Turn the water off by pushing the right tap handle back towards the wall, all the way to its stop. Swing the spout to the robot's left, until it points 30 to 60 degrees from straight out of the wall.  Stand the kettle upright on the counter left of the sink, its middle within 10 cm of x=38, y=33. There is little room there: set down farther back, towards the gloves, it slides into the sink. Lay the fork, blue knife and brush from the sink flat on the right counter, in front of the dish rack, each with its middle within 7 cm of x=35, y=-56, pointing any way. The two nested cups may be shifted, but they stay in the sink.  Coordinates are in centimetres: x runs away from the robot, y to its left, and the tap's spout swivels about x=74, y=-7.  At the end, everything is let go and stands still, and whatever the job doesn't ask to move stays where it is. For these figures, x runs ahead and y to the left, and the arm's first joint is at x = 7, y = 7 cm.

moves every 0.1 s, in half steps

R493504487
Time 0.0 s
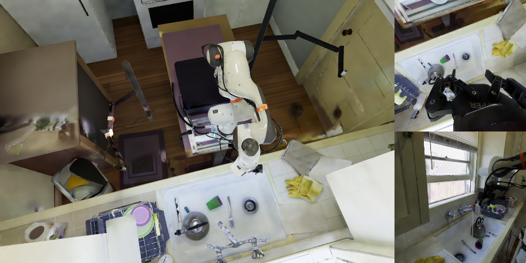C570 R564805302514598490598484489088e538722426

R486510475499502502500
R472518451497502503489
R459526432495504505489
R447530418493502506481
R441532409496502507490
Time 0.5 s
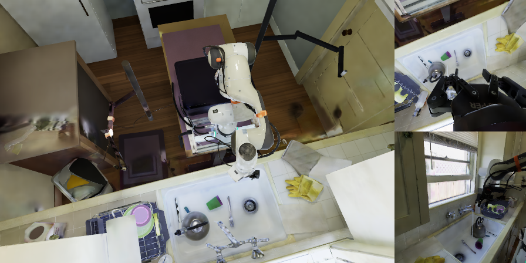C570 R560809294513598486598485487071e540718420

R441528407496502507492
R442526405496502509489
R442526403496502509489
R441528401496502509489
R453520423498500507500
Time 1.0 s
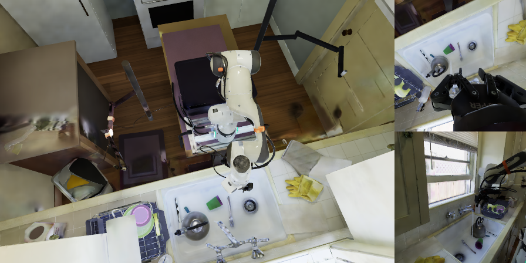C570 R551815280510598483598488484055e542712404

R452520421498500507489
R449520418496500507489
R445524408494500510492
R454520427496500507500
R453522423496500507489
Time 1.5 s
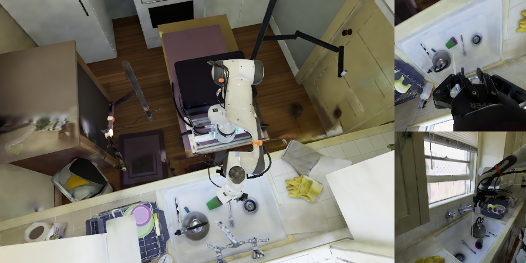C570 R544820268507598480598490483042e543709390

R449522418496500507489
R443524409494500510491
R451520425496500509500
R451524423496500509489
R449524418496500507489
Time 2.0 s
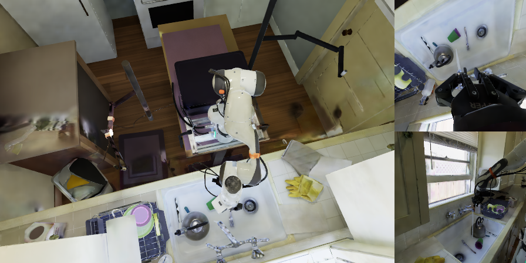C570 R538824256504597477598492481025e543709377

R443526409494500508491
R453520425496500507500
R452524421496500507490
R453524417496500507490
R447526408494502508493
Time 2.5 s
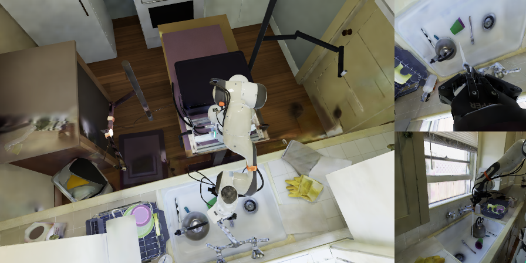C570 R530829244500597474598495480011e543711364

R455522424495500505500
R456528422495500505489
R457534418493502506489
R460532421493502504492
R462544421493502504500
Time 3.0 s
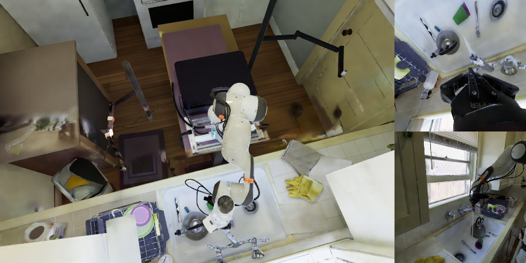C570 R524835233496596471598497478000e543715351

R467552422493502506500
R471562425491502506500
R476568428491504506500
R478552435495492503500
R480534441496482501500
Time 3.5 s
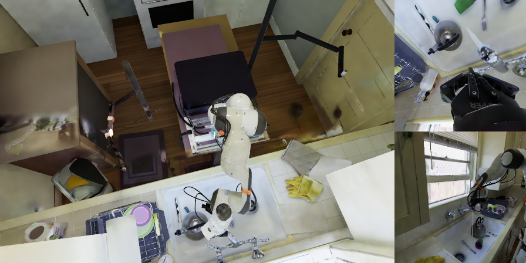C570 R520846224493595468598500479000e543721339

R477512440496470501500
R473498441496464499500
R472492443496460499500
R473494447498458499500
R477496448500458498500
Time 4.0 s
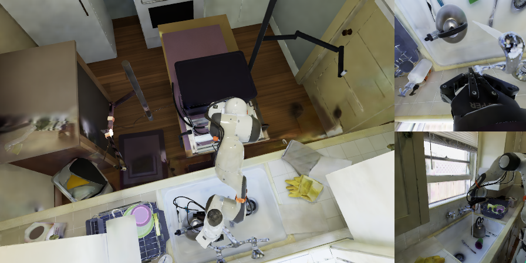C570 R516847216500594466600501502000e537725334

R481498447501458498500
R489496453500470498500
R490496451499472496500
R495496452497474497500
R497494455497476497500
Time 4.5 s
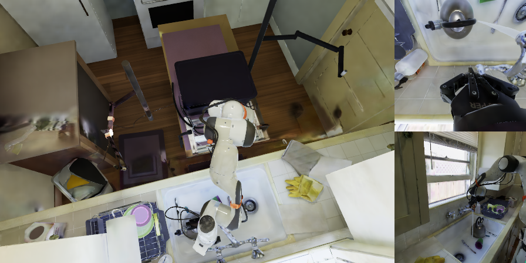C570 R513848211506594468598501521000e533729331

R498492457497478497500
R500492459499480496500
R501492461499480496500
R503492460497480497500
R502492458497480497500
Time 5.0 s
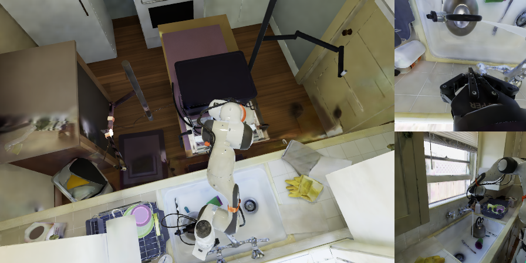C570 R513848208509595469595501532000e530731328

R504492464497486497500
R503492470497492497500
R503492477497494497500
R504492481499496496500
R502492481
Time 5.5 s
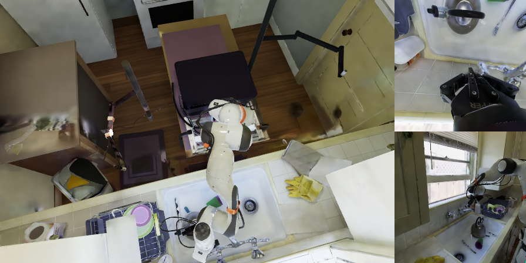C570 R513848206511595469594501535000e530732327

R502492483
R502492483
R501492487
R502494489
R502494489
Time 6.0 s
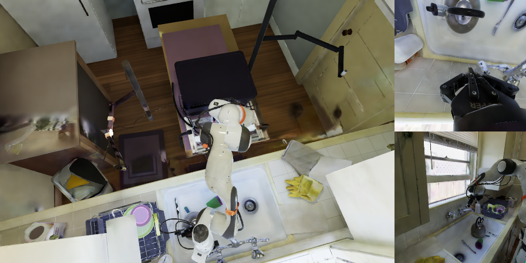C570 R513847205513595470593499537000e529733327

R502494489
R502494489
R502494489
R502494489
R502494489
R502494489
R502494489
R502494489
R507494502
R512496516
R522496540
R532498566
R543500594
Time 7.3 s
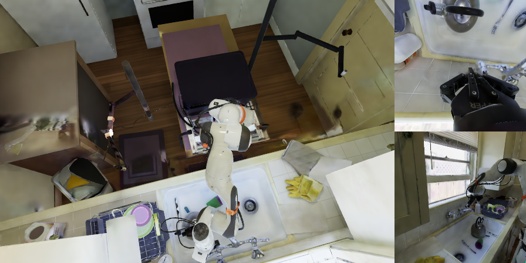C570 R515848206514594468593499537000e529732328

R545500619
R533502622
R531502628
R531504630
R540504624
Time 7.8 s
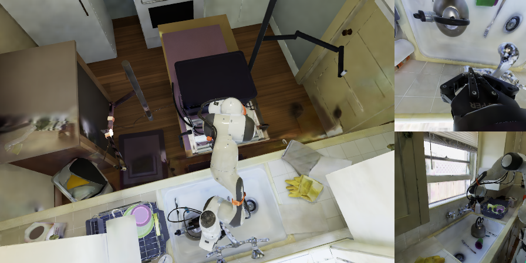C570 R524847218515593467593498537000e533725335

R547504618
R552502613
R551502609
R552502605501502506500
R555504602503504505500
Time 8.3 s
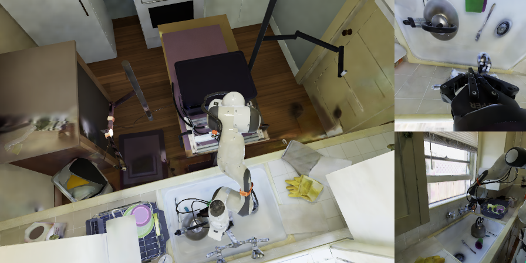C570 R534847228515593467592499538000e537720342

R562504596503504505500
R565504589503504503500
R569504580503506503500
R565504573503506503500
R547504565503506503500
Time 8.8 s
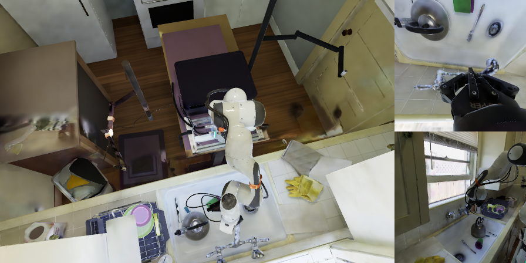C570 R548847235516593467592498539000e542717346

R536504557503506505500
R529504551503506505500
R523504546503506505500
R521504544503504505500
R511504545504504507500
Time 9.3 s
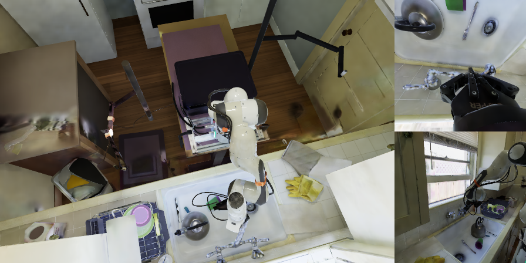C570 R556847236516593468592497538000e544717346

R506504544504504507500
R504504542502504508500
R504504542501504506500
R504504542501504506500
R502506543501504506500
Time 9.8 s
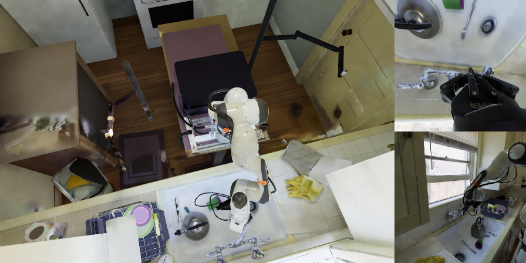C570 R560847236516593468592497538000e545717346

R498506542502504508500
R493506541502504508500
R489506542504504507500
R485506541503504505500
R483506541503504505500
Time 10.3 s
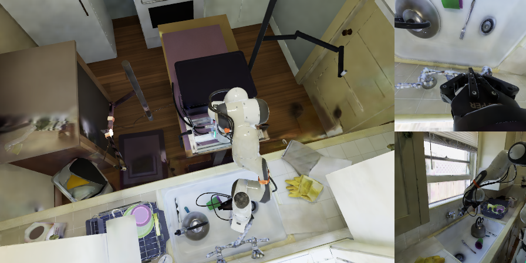C570 R561847236516593468592498538000e545717347

R483506541503504505500
R485506539501504506500
R490506533
R494506526
R497504515
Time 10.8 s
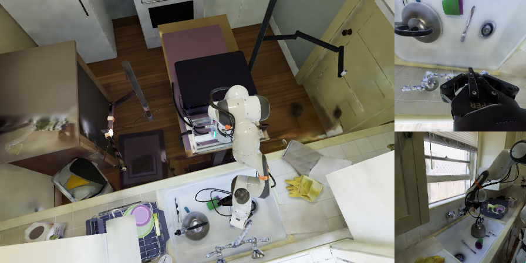C570 R559847241513594468593500536000e546716349

R499502504
R499502496
R501502494
R501502494
R501502494
R501502494
R501502494
R501502494
R501502494
R501502494
R493502498502494501500
R486504503502488501500
R472504511503480503514
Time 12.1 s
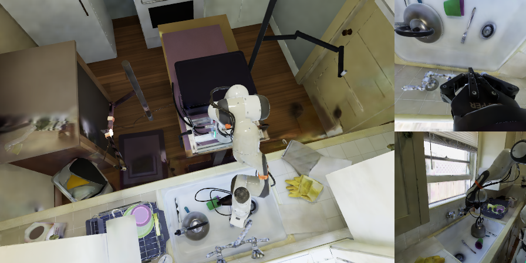C570 R558847242512594468592501539001e546715350

R459504518505472505500
R446506521508464506507
R441504520508456506500
R434504510508450508500
R433506502508448508505
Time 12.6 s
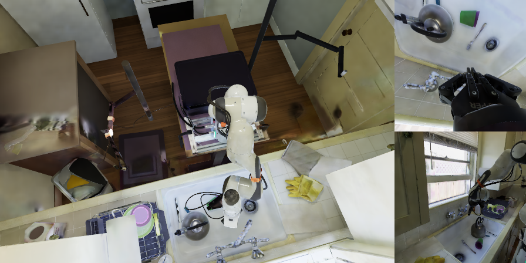C570 R546849244512596474580506559010e542715350

R430510492508446508510
R427516489510444508509
R422520486510444508508
R422522484510444508505
R422522482509442510509
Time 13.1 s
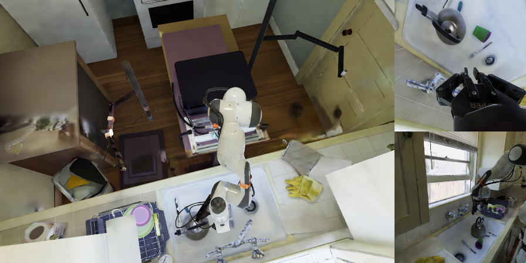C570 R530851242512598482556508582025e537718346

R422520482509442510505
R424520481511442510509
R424518481510444508505
R419520480510444508510
R415522479508444508505
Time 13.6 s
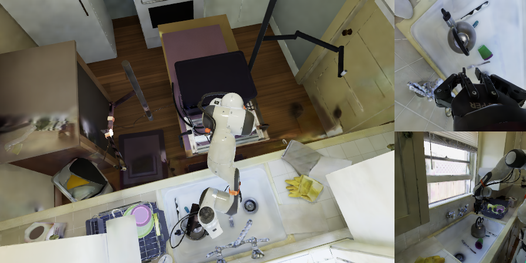C570 R514855240508599490524508597038e531722340

R440518484507460504500
R445524485507460504505
R451526485507458504505
R462520489507464504500
R467524490507464504510
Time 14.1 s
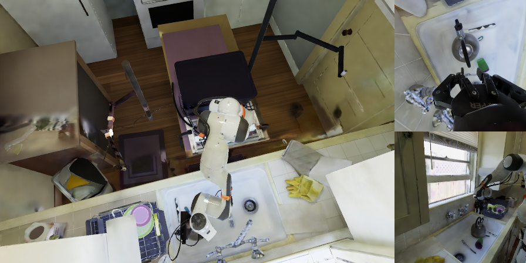C570 R503859238504600494501506600046e526727335

R471524491507464504510
R475524492507466502507
R484518494506476501500
R486516495506478501500
R489514497506478501500
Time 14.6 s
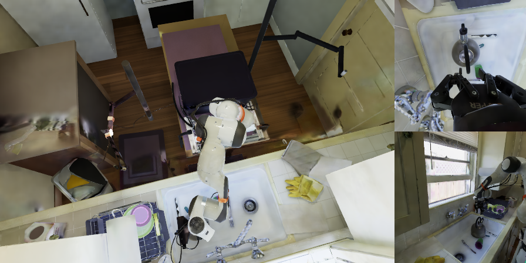C570 R499863236501600497485503599055e524730332

R491514498506478501500
R494514499506480501500
R494516499504482501500
R496516499504482501500
R496514499504484499500
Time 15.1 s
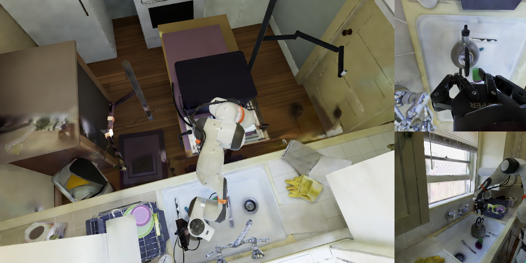C570 R497866236499600499475501597055e523732330

R498508499504490499500
R499504496501492498500
R501500498501494498500
hold
hold
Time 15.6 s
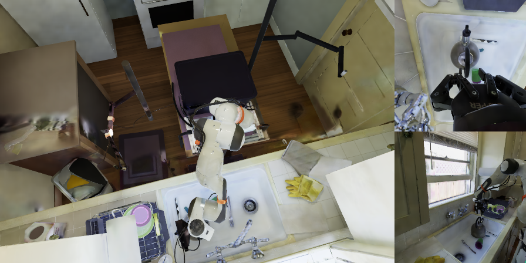C570 R497867236499600499472500596055e522733330

hold
hold
hold
hold
hold
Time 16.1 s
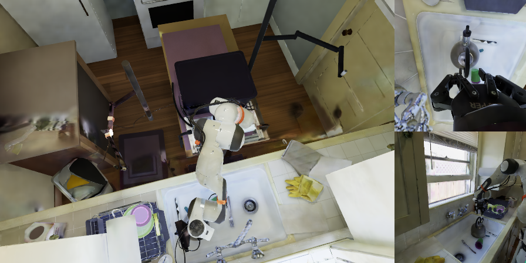C570 R497867236499600500470500595055e522733330

hold
R504500499
R504500499
R504512499
R504522499500504498500
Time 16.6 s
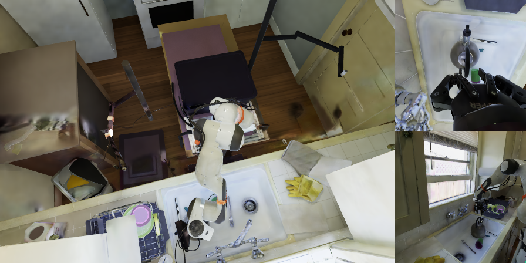C570 R497867236500600500470500596055e522733329

R503538497
R501550496
R500554492
R498556490
R495552489497504503500
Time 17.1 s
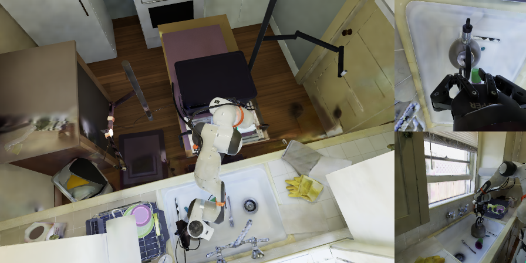C570 R498876237502600502471499596055e520737326

R493546489497504505500
R491530490497504505460
R489516490495504505460
R489506490496504507460
R490502492496502507460
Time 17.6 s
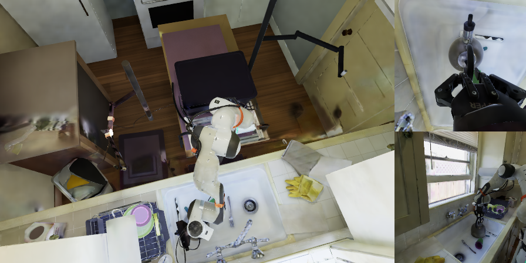C570 R498880236503600502471499596026e519740324

R490500494498502507469
R491502496498502507479
R491502496498502507481
R491502498498502507481
R492502500497502505481
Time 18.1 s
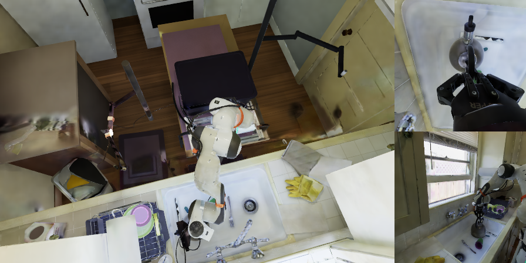C570 R498880235501600501472499596019e520740324

R492502502
R495502503
R497502505
R498502507
R498490507
R498478507
R498454507
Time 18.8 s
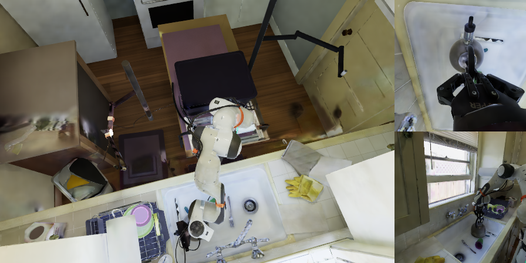C570 R497880235500600500473500596019e520740324

R498432507
R499410506
R506390507
R511390512
R516398515
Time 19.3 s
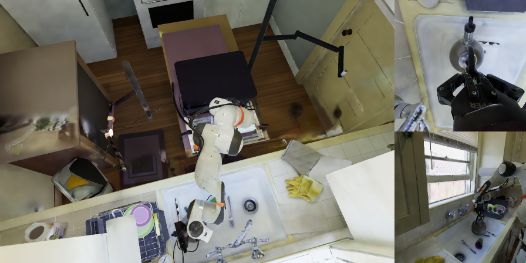C570 R495872234497600499473501596019e521737326

R521420518505498495490
R523442517504498493490
R525456517504498493490
R524464513502498493490
R524464513502498493490
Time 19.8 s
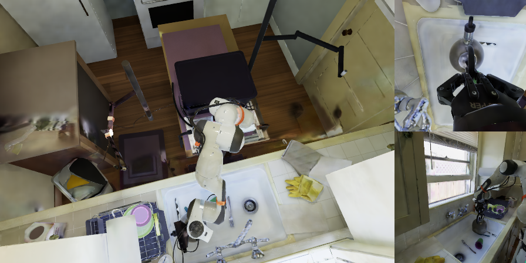C570 R495868235497600500473500596019e522734329

R523462509502498493490
R520462507501498494490
R514470507
R508482506
R501496506
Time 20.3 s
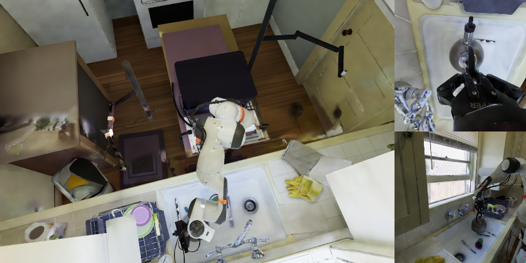C570 R497862236500600500472500596019e523731331

R499506502
R500510498
R499508494
R498506492
R498504490
R498504490
R498504490
R498504490
R498504490
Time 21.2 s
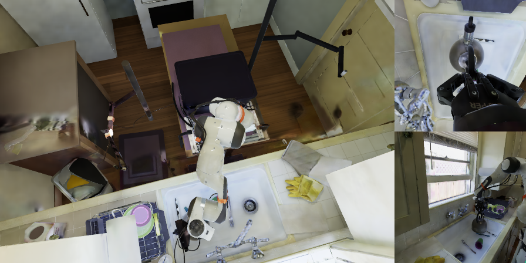C570 R497863237500600501472499596019e523731332

R498502490
R498502490
R499500494
hold
hold
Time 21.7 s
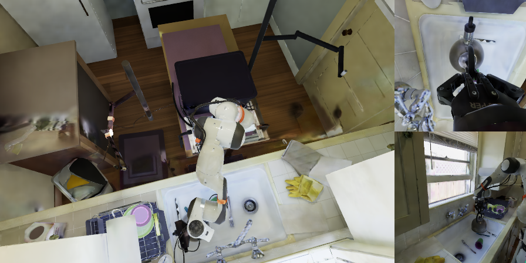C570 R497863236500600500472500596019e523731331

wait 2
R512496507
R524490515
R546482530
R567472546
R581464561
R586456574
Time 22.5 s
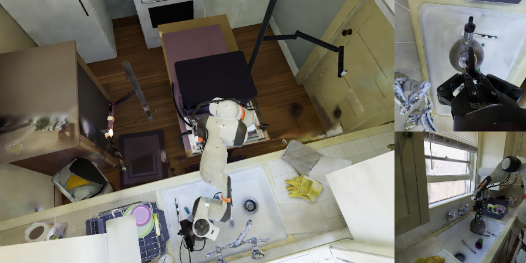C570 R506862238501600500470501595019e526729333

R580452577
R579452580
R577452580501506504490
R577454582501506504490
R560462570501506504490
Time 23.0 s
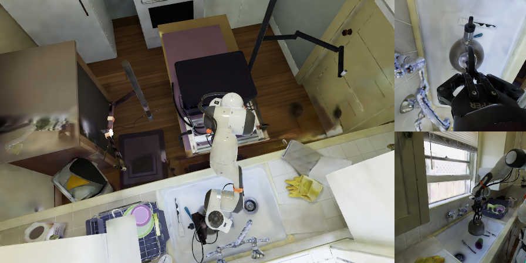C570 R519856246501600501470500595019e532721341

R560462570499506502490
R563462571499506502490
R569460574499506504490
R557464564499504504490
R559462566499504504490
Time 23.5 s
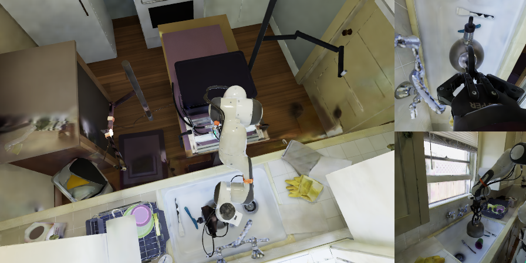C570 R533850254502600501470500595019e539716350

R562460569499506504490
R567458574499506504490
R555464567499506504490
R556464569499506504490
R557462573501506504490
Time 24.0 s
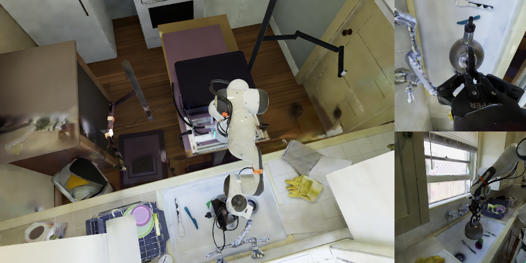C570 R545846261502600500470501595019e545712358

R562460578501506504490
R549466568501506504490
R550464572501506506490
R553464574501506506490
R560462578501506506490
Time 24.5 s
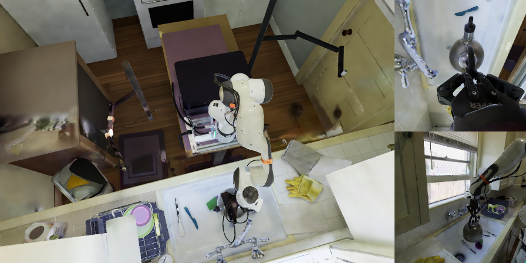C570 R558841270502600500470501595019e550710369

R547468569501506504490
R548466571501506504490
R546468573501506504490
R554466578501506506490
R543470568499506506490
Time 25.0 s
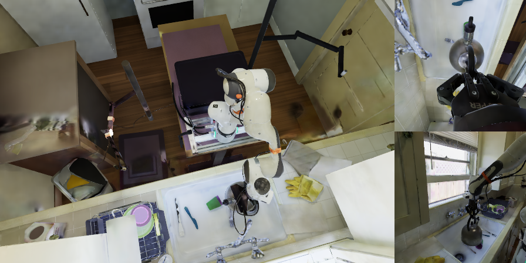C570 R571837279502600501469500595019e554709379

R544470570499508506490
R546470571499508504490
R551470576499508504490
R538474565499506504490
R539474567499506506490
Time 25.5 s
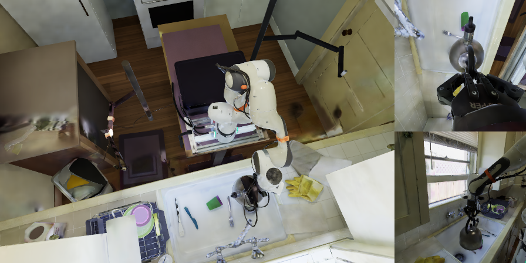C570 R582833288502600501469500595019e556709389

R539474569499508506490
R549472575499508504490
R536476563499508504490
R538476565497506505490
R539476567497508505490
